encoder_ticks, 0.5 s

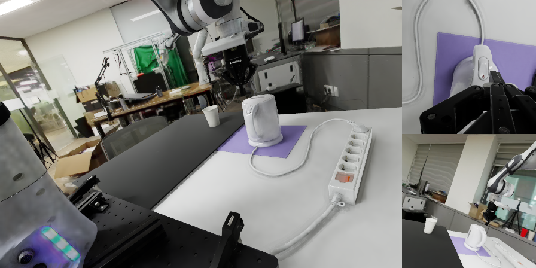R joints -11 26 1 -111 0 136 -14, 611 -105 237, -1 0 -100, -5 100 0, 0. Camera -4 -418 382, 70 63 -34, 56 -78 -28
1928,2344,2057,788,2052,3596,1892,0

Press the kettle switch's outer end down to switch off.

1923,2378,2055,772,2054,3650,1883,0
